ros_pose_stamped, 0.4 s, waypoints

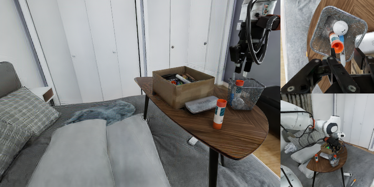R 439 -69 157, -1 1 -100, 6 100 1, 39. Camera 34 463 335, 87 -25 -42, -31 -95 -6
pose: {position: {x: 0.4395, y: -0.0688, z: 0.1569}, orientation: {x: -0.029, y: -1.000, z: -0.006, w: 0.006}}
gripper: {position: 0.0385}

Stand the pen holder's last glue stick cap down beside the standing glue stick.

pose: {position: {x: 0.4388, y: -0.0751, z: 0.0997}, orientation: {x: -0.039, y: -0.999, z: 0.000, w: 0.000}}
gripper: {position: 0.0392}
